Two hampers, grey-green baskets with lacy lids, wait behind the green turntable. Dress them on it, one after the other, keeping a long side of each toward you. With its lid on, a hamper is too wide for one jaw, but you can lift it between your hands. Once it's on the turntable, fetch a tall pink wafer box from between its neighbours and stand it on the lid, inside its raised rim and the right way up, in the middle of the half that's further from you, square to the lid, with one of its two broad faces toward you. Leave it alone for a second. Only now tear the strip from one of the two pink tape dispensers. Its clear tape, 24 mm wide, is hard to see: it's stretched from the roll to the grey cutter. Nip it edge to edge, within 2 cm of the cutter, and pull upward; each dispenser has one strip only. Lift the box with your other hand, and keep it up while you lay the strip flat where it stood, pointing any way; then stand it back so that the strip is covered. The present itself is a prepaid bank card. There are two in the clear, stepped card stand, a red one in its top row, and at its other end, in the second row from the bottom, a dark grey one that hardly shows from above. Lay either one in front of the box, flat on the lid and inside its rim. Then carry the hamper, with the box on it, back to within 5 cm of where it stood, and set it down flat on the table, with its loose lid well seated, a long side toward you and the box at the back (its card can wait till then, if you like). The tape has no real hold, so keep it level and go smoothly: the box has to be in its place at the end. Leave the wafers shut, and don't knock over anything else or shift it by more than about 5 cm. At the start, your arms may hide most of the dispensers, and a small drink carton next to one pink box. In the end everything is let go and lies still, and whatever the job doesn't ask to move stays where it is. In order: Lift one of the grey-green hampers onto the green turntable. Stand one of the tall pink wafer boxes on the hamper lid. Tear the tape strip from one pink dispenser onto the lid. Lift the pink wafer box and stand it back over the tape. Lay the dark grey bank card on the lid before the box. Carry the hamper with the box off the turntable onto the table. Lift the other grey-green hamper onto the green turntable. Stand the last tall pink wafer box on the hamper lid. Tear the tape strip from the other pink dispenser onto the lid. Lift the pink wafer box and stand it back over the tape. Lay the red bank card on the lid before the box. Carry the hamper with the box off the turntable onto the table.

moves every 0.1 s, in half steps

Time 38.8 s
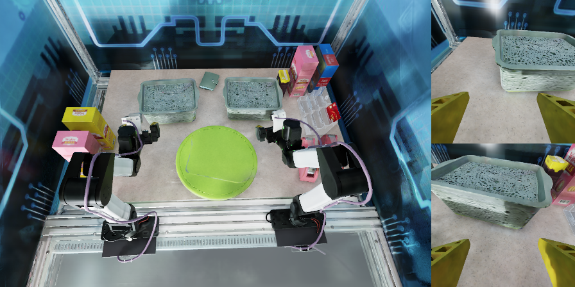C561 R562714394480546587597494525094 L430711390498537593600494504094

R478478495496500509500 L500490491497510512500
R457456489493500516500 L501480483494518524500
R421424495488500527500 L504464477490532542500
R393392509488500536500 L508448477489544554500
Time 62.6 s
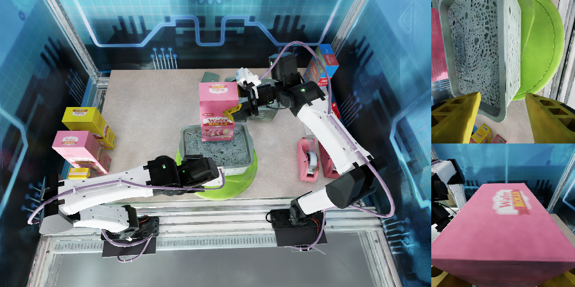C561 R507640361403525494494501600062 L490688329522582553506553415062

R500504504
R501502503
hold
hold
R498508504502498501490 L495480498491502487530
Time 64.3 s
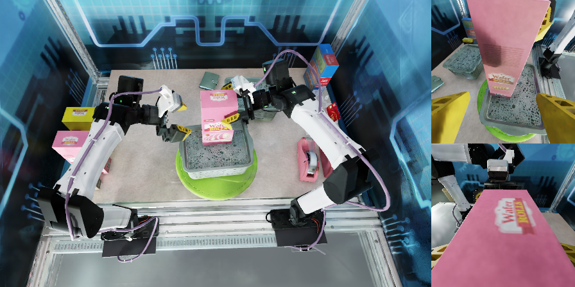C561 R506649363404525490489498599090 L484658360589541517521496402092

R505508494 L528406502516526459500
R505512494 L512424492515518472500
R504514495 L506438492514512480500
R510516492493498497500 L503446493512510483500
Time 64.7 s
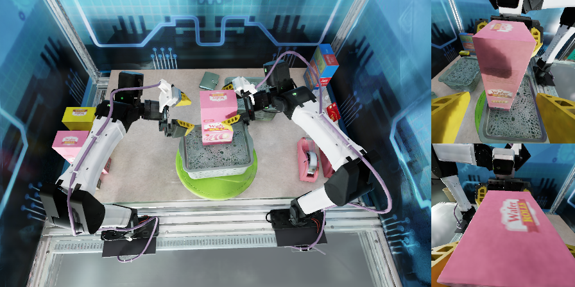C561 R506649362404524490489497599091 L486653360594532513515496401092

R517516486491496496500 L502452495513508486500
R534516478489496495500 L502458495511508490500
R550518477485496493500 L501470494508506493500
R566512479484500493500 L501484494504504495500
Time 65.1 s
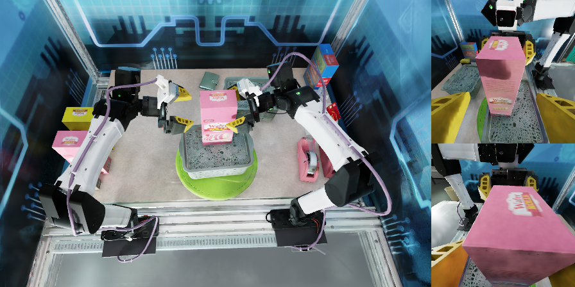C561 R511650361404525488487498599091 L487647360596526511512500401092

R574506483480500491500 L500496496
R587500493476512485500
R591498502473522477500 L499504497
R605530510460538467500 L499504497
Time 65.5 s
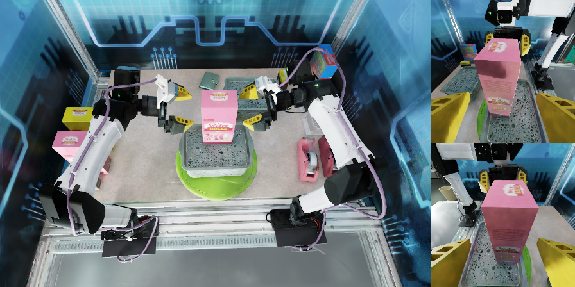C561 R522648362404528494494500600091 L487646360596525511511500401092

R618556516452552456500 L499504497
R635580517447562448460 L499504497
R645588510446566445460 L499504497
R643584505449564453470 L498506499
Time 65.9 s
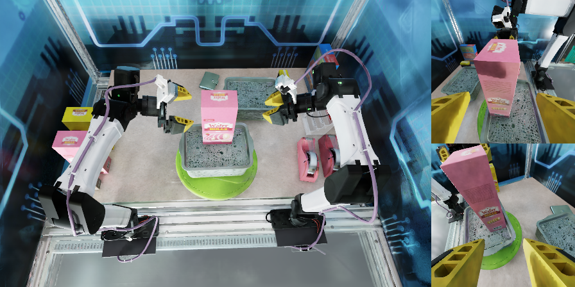C561 R545657369415549519530515594050 L487646359596525511511501401092

R637584503449562462491 L500506500
R641594500445562462500 L500508500
R644602497441564460500 L499508502
R649608495436564458500 L499508502
